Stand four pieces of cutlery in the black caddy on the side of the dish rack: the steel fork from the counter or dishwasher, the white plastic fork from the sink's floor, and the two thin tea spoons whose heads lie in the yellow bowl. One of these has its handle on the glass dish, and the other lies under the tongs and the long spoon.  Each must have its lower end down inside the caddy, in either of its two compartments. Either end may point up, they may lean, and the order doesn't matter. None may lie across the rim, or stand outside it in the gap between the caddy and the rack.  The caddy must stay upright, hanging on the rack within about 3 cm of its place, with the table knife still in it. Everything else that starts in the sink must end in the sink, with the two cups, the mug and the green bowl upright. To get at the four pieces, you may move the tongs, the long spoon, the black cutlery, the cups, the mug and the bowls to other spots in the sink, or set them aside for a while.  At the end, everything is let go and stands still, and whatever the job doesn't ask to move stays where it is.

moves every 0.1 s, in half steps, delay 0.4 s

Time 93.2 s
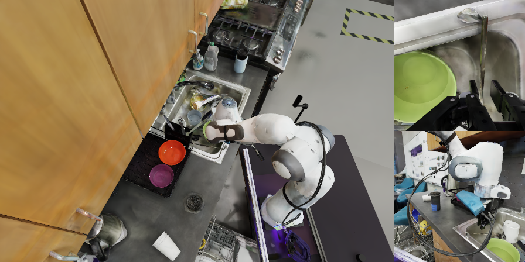C563 R521819396483598492439483422023e584685323

R530466570488556505500
R528472574488556505500
R528476579487556505500
R528484583487554505500
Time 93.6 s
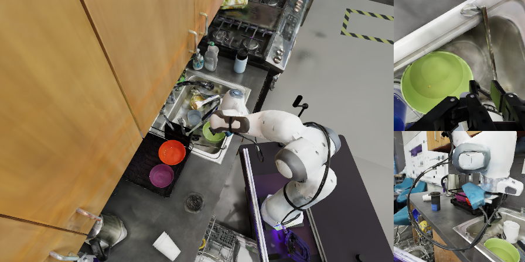C563 R525812404479597492422478441023e587684322

R527492587487554505500
R527500591486554506500
R526506593486554506500
R527510596484554505500
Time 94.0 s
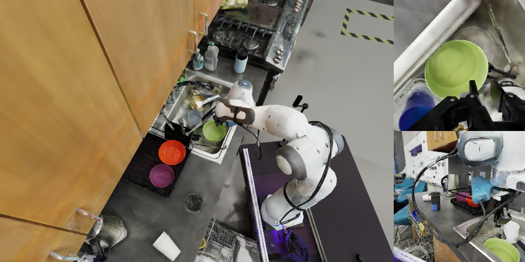C563 R530806415474596494410474466023e589685324

R526512597485554504500
R524516596487554505500
R523520598486556506500
R522526596486556506500
